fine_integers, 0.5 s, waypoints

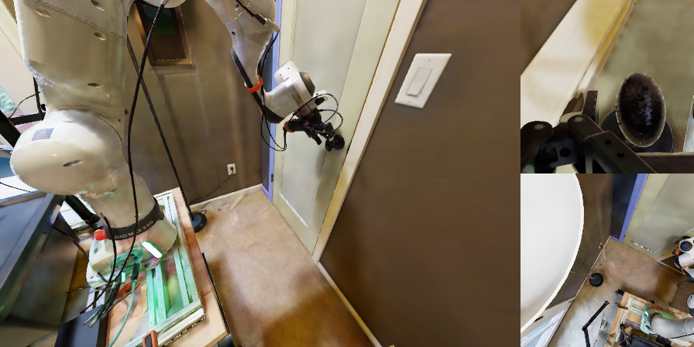R -11 -710 903, -35 -48 -80, 93 -9 -36, 63. Camera -419 -138 1221, 69 -41 -59, -52 -85 -1
-1131,-71044,90303,20449,20550,-9472,6324

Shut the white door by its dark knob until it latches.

-1554,-72893,89303,20345,20487,-9642,1032
